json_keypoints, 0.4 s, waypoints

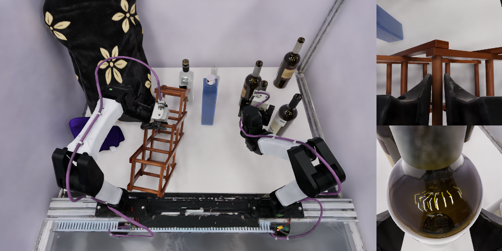R 393 -255 140, 90 -39 -22, -38 -92 5, 74. L 261 123 224, -7 -81 -59, -97 20 -16, 12. Camera -160 12 968, 49 3 -87, 1 -100 -3
{"right": {"points": [285.9, -208.8, 166.4, 411.4, -211.6, 137.1, 375.3, -298.4, 141.9]}, "left": {"points": [269.3, 219.7, 294.6, 245.7, 126.2, 221.4, 277.0, 119.7, 226.7]}}

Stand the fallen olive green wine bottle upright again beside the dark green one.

{"right": {"points": [284.7, -206.0, 169.0, 404.2, -230.0, 153.5, 382.3, -278.5, 151.0]}, "left": {"points": [270.0, 220.3, 293.5, 252.3, 126.1, 220.5, 271.7, 122.1, 223.7]}}
